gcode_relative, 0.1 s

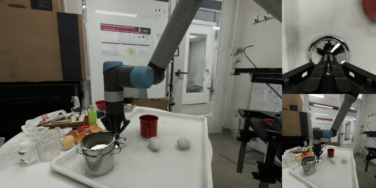R 597 33 33, 0 0 -100, -100 -4 0, 3. Camera 296 481 309, 38 -91 -18, -92 -39 0

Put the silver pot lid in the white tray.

G91 G1 X0.1 Y0.0 Z0.5 A0.1 B-0.1 C0.0 S26.0
